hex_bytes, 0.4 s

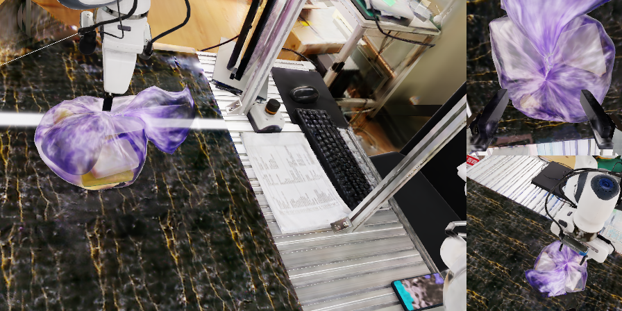R -52 590 671, 0 100 0, 21 0 -98, 80. Camera 763, 25 69 68, 94 -34 0

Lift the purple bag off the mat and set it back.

7FA7FF6027FD801800005
